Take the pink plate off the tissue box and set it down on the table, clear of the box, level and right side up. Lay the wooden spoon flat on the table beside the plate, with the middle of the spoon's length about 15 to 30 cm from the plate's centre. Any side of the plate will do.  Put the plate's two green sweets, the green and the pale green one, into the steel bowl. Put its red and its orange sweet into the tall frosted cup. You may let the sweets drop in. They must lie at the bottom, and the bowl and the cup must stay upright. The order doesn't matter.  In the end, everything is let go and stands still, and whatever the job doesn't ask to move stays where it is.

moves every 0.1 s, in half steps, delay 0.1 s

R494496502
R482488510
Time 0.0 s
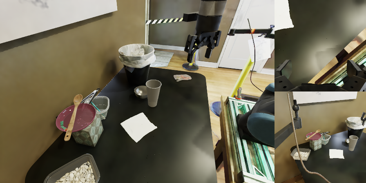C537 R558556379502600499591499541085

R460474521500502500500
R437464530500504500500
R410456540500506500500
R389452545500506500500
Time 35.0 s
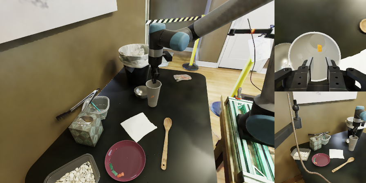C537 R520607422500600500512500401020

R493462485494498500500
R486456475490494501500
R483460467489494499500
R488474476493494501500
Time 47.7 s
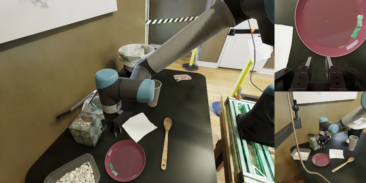C537 R470629341500600500438500422021

R489562357500504500500
R497540410
R500522460
R501510489
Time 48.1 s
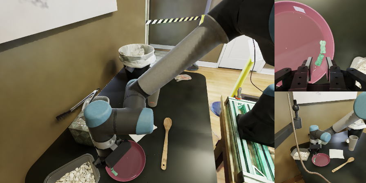C537 R467638317499600500436499423021

R500506500
R500506500
R500504500
hold
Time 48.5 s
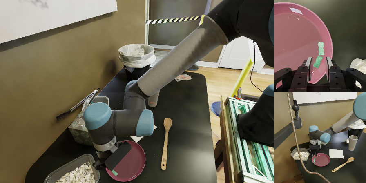C537 R467639316500600500436500423021

hold
hold
R500496500500500500481
R500492500500502500481
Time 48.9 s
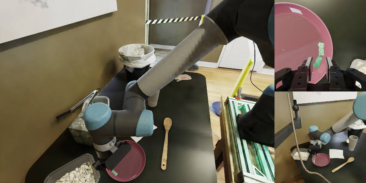C537 R467639316500600500436500423021

R500494500500500500482
R500494500
R500494500
R500494500
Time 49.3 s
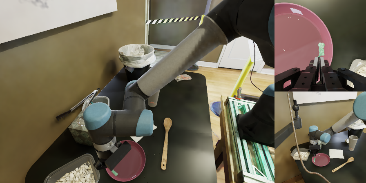C537 R467639316500600500436500423002

R500494500
R500496500
hold
hold
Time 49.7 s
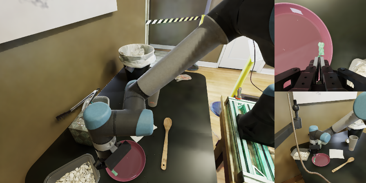C537 R467639316500600500436500423002

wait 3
R499528493497500503497
R499582483492502506497
R503604479488502508498
R504572486491500505500
R505526496
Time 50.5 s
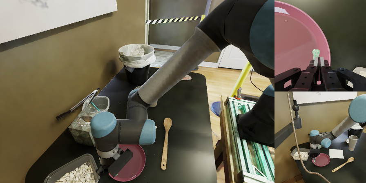C537 R467650314496600495435494424001

R501508502
R503508503
R501506502
R501506502
R501506502
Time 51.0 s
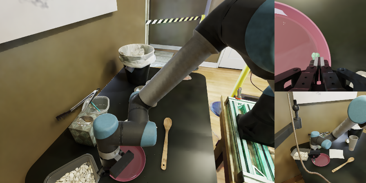C537 R467651313495600494436493424001

R500504503
hold
hold
R501502502502500499521
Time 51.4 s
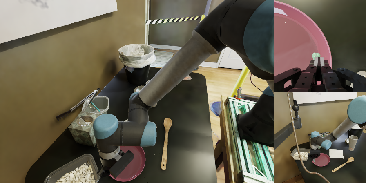C537 R467652313495600494436493424001

R503500503502500499521
R503500503500500500521
R504500502500500500508
R503500503
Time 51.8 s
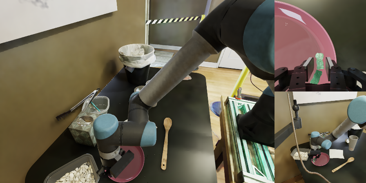C537 R468652314496600495436493424022

R504498505
R504498505
R504496505
R501496502
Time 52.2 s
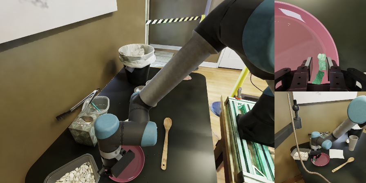C537 R468653315496600495436493424022

R500494500
R500494500
R500494500
R500496500
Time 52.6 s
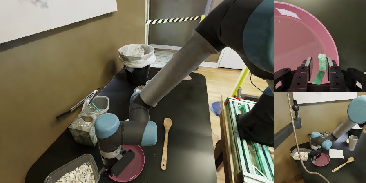C537 R469652315496600495436493424022

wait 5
R500484500
R500470500
R500458500
R500458500
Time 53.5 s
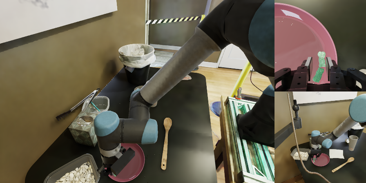C537 R469649315496600495436493424022

R500474500
R500488500
hold
hold
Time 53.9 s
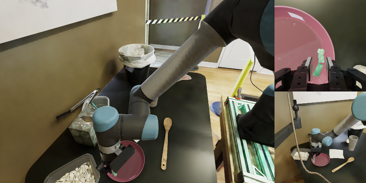C537 R469644315496600495436493424022

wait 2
R500516500503498497500
R497546500509496492500
R499558498511494491500
R499540498508496494500
R502516499
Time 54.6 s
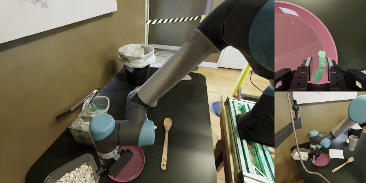C537 R468651315499600499437499422022

R500506497
R502506496
R502506496
R502504499
hold
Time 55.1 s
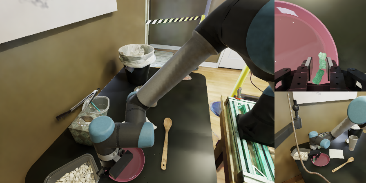C537 R468652315500600500438500422022

hold
R501502502
R503502503
R505502506
R505502506
R504502507
R502500506
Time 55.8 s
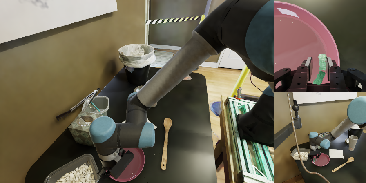C537 R469652315500600500438500422022

R504500507
R505500509
R503500510
R503498510
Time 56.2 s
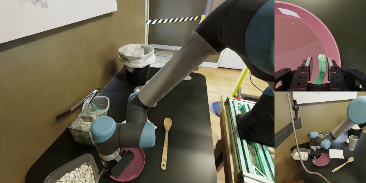C537 R470653316500600500438500422022

R504498507
R504498507
R504498507
R502498509
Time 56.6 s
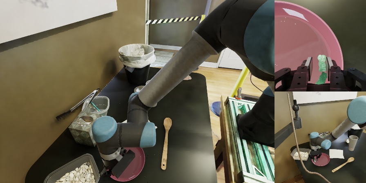C537 R470653316500600500438500422022

R502496509
R501496507
R501496504
R501494504
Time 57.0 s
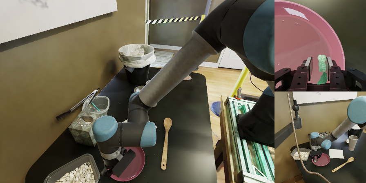C537 R471654317500600500438500422022

R501496504
R500496503
hold
hold
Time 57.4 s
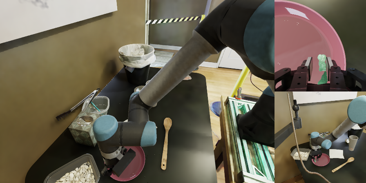C537 R471653317500600500438500422022

R498498501500500500478
R500500500500500500478
R500500500500500500479
R500500500500500500490
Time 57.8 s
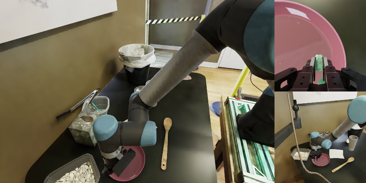C537 R471653317500600500438500422010

R500500500500500500490
R500500500500500500490
R499472508500498500490
R499444517500494500490
R497426552500480500490
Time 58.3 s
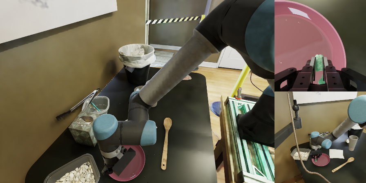C537 R471651318500600500438500421010

R499430582500466500490
R500432605500458500490
R500432605500458500490
R499434603500460500490
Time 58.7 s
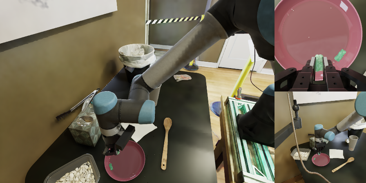C537 R470638332500600500455500411010

R500434602500460500490
R499434603500458500490
R499432603500458500490
R497440592500464500490
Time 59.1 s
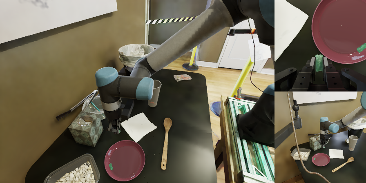C537 R470626351500600500480500402010

R498446581500468500490
R498468547500482500490
R498486520500492500490
hold
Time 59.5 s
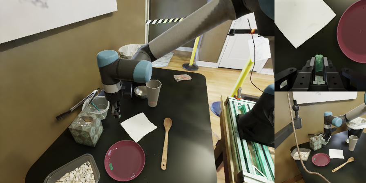C537 R470618364500600500497500400010

hold
R499502514
R503510553500496500490
R513522607500492500490
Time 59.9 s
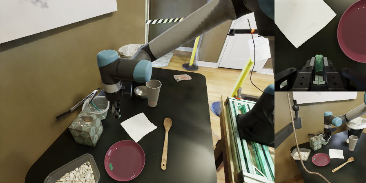C537 R470618365500600500497500400010

R528538660500488500490
R547548697500486500490
R568556718499486498490
R586558724499484498490
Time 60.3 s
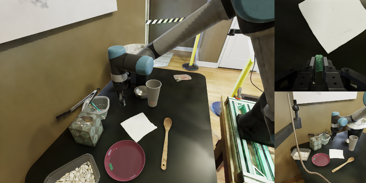C537 R475623394499600500504500400010

R601558717499484498490
R607556696499484498490
R603550664499488498490
R588542622499490498490
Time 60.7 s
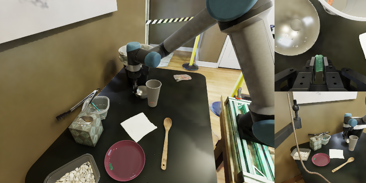C537 R492631433500600500514500401010

R561530574
R529518531
R510512505
R503510497
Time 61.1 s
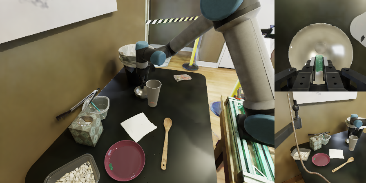C537 R502634446500600500517500401010

R503510497
R503510497
R502510496
R503506497
R502504499
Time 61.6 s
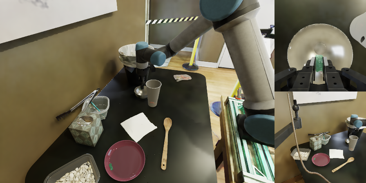C537 R502635446500600500517500401010

hold
hold
hold
hold
R500498500500500500514
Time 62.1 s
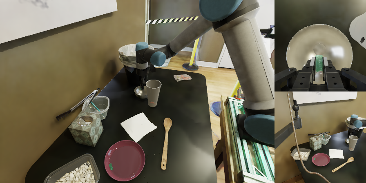C537 R502636446500600500517500401010

R500498500500500500511
R500494500500500500511
R500492500
R495476494500496500500
